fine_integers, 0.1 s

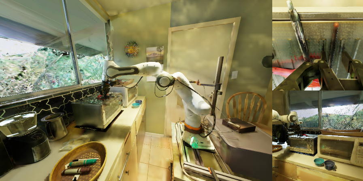R 783 141 502, 28 3 -96, -12 99 0, 34. Camera 197 759 733, 36 -91 -22, -93 -36 -3
78309,14109,50175,-1723,28488,251,3446

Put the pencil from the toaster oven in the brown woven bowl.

79032,14407,49322,-1819,28212,249,3411
